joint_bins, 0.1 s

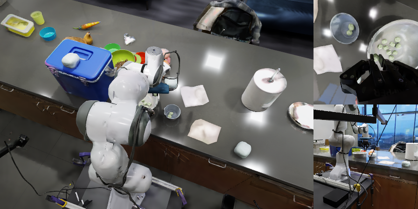R joints 6 -1 -3 -132 0 132 -13, 510 25 123, 0 -1 -100, -27 96 -1, 22. Camera -138 -203 1141, 49 16 -86, 32 -95 0

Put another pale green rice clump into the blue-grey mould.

123 127 122 126 128 129 118 64
